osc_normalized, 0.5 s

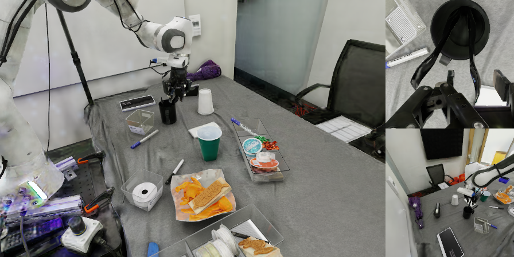R 581 186 138, -20 0 -98, 98 6 -20, 50. Camera 227 -704 632, 36 74 -57, 88 -47 -5

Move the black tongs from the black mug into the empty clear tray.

[-0.001, 0.001, 0.003, 0.000, 0.000, 0.000, -0.19]
